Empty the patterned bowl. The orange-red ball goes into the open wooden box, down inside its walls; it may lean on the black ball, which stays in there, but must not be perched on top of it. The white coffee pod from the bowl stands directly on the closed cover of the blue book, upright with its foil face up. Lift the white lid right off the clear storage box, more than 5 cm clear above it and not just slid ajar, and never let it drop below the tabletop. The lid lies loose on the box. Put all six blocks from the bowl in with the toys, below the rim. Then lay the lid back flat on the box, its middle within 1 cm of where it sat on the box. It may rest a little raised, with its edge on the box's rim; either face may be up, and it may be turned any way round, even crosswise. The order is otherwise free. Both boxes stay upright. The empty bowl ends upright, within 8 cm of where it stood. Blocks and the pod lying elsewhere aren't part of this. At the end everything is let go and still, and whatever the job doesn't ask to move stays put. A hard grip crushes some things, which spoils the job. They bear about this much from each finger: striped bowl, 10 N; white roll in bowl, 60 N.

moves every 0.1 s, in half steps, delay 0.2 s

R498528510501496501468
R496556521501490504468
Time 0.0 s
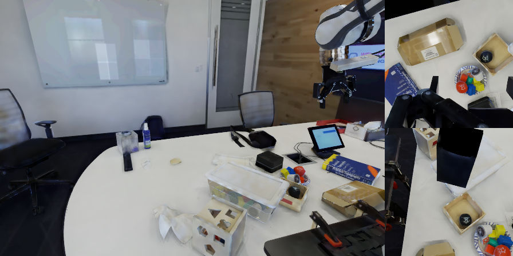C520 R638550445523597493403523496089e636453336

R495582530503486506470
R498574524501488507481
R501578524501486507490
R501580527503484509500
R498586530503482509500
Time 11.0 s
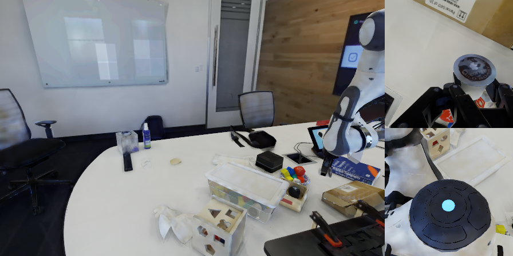C520 R668637468518595525439531427038e637484399

R580500530502478465490
R570498537503480469490
R576498549500480466490
R582498555496480462490
R570498552497482466490
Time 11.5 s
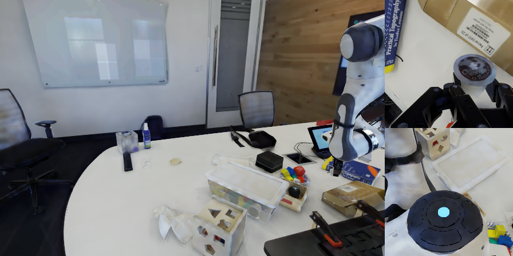C520 R680637468531592525452538421038e628489403

R574500556493482465490
R579502560488484462490
R569500556489486466490
R573498563488486465490
R576498566485484462490
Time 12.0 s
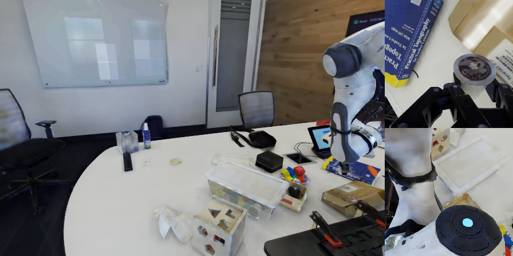C520 R693637474547585522467540415038e620499407

R566498559486486466490
R569498564485486465490
R573500566481486463490
R562500560483486469490
R567500566482486467490
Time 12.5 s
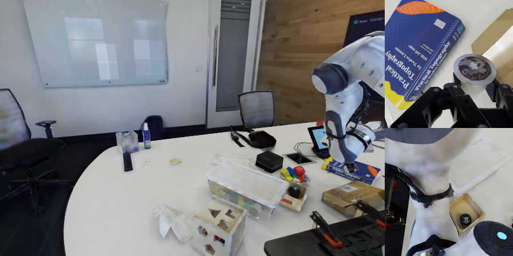C520 R706637480562577516480535409038e616510411

R573502566479484464490
R563502561482486470490
R567508563480486469490
R576510563478486469490
R566510559480486474490
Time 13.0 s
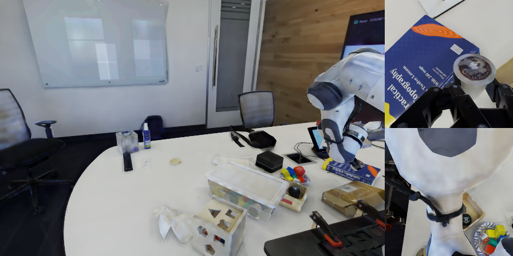C520 R719637487574566510491525404038e617521414

R572514559478484474490
R577516556475484471490
R566514553479486476490
R559524551480486477490
R549532547482486481490
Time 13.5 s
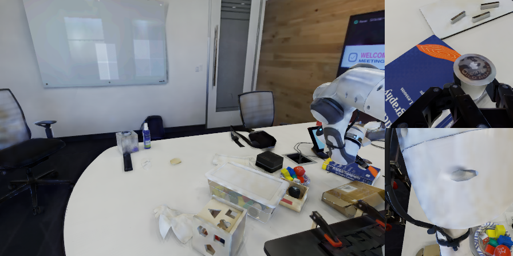C520 R734638491584554504498510400038e623533416

R541534544485486484490
R522540540490488490490
R507540535496490493490e540544498
R495538532499492496490e534532497
R488534528
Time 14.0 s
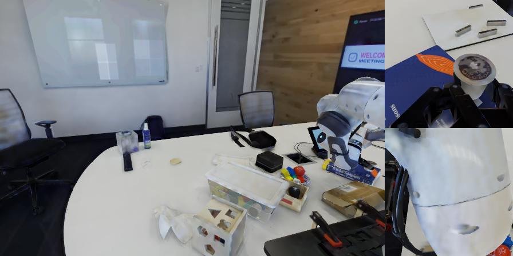C520 R743643494588547503503499400038e630543416

R487532527
R486528522506498503490
R484530521506498503490
R483532520
R484532518
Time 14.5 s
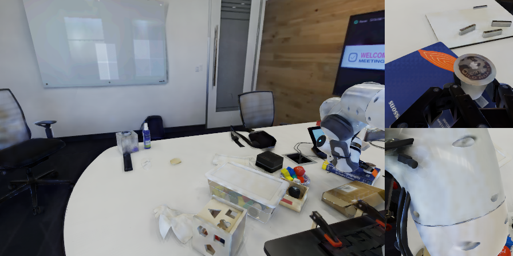C520 R743647495589546503505498400038e634546416

R484528518e523510497
R484524518507500501490e521508499
R484518518507500501490
R484512518506500503490
R484510518506500503490
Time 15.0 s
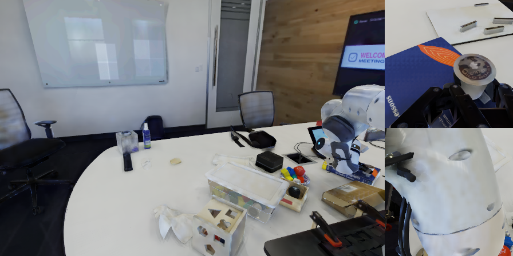C520 R743649495589545504505497400038e636547416

R483512517506500503490
R484510513506500503490
R490508507
R496504501
R499504499
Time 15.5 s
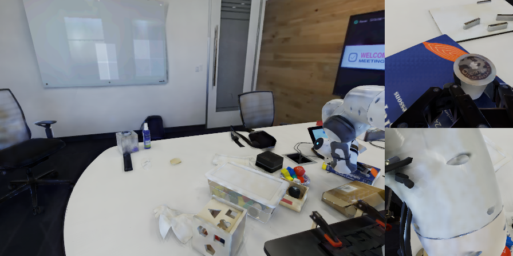C520 R741650497589546505505500400038e636548416

R500504497
R500504497
R500504497
R500504497
R500504497
R500504497
R499504499
R499504499
R499504499499500501535
R500504497499500501535
R500504497499500501535
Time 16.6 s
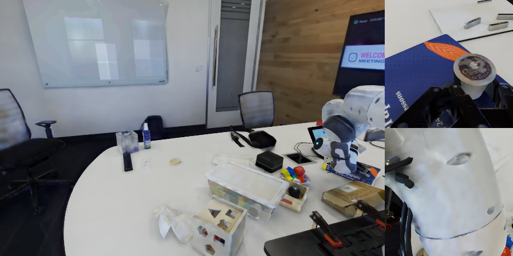C520 R741650497589546505505500400038e637548416

R500498500500498500527
R482470504500498500517
R459446504499498499508
R432416499
R412394494499500501500e418380505
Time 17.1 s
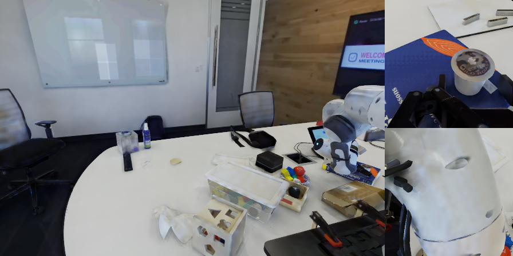C520 R740651497588547505505501400072e635545416

R400408486503510509505e429374499
R396432476505518517505
R404458468507524521500
R407474465507528524500
R407484465508530526500
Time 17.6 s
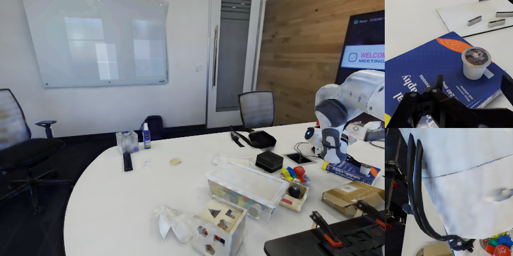C520 R723639501585552505503504400077e627533416

R410488468508530526500
R407488471507530527500
R406488469507532527500
R410488471505530526500
R410490471505530528500
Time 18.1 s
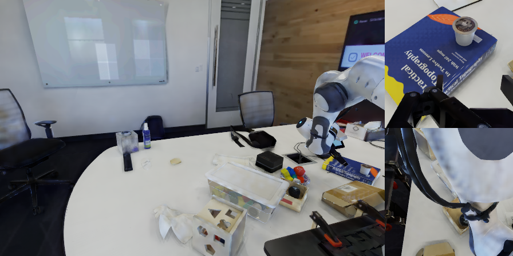C520 R704639500575566496486510401077e625522415

R410490471505532528500
R415492471505530528500
R413492471505530528500
R410492471507532530500
R414494469505530528500
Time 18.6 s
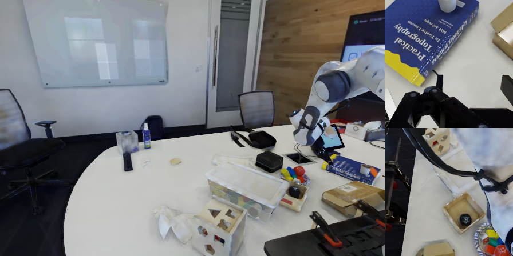C520 R688638501563577491472512405077e624516414

R411494469505530528500
R410494468505530528500
R415494468505530528500
R414494467505530528500
R418494465504530527500
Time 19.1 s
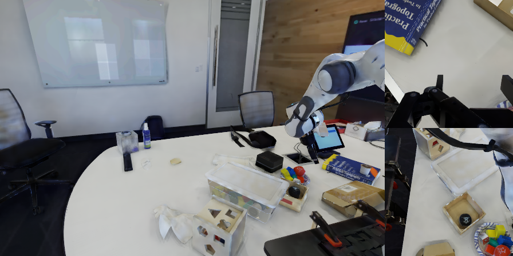C520 R670638501547588489457512410077e625511413

R425496467503528525500
R442496467501522521500e514466489
R454498467500520517500e513470490
R465498467500518514500
R471498467498518513500
